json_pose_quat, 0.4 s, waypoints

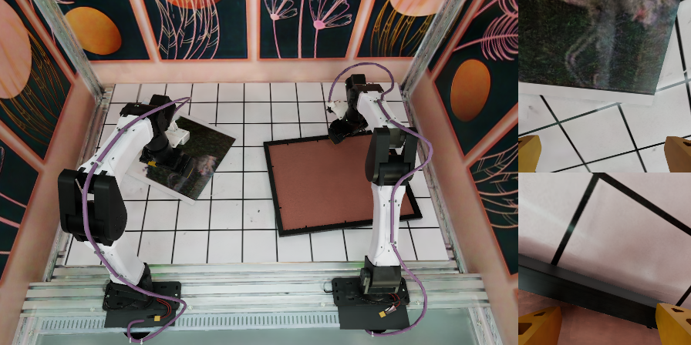R 510 -307 25, 16 0 -99, 50 -86 8, 61. L 327 243 124, 5 -1 -100, -37 -93 -1, 78. Camera -165 1 948, 50 -1 -87, -2 -100 0
{"right": {"position": [0.510, -0.307, 0.025], "rotation": [0.022, 0.961, 0.264, 0.079], "gripper": 0.061}, "left": {"position": [0.327, 0.243, 0.124], "rotation": [0.001, 0.981, -0.190, 0.024], "gripper": 0.078}}

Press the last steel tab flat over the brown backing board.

{"right": {"position": [0.498, -0.304, 0.010], "rotation": [0.020, 0.989, 0.138, 0.057], "gripper": 0.060}, "left": {"position": [0.327, 0.243, 0.125], "gripper": 0.080}}
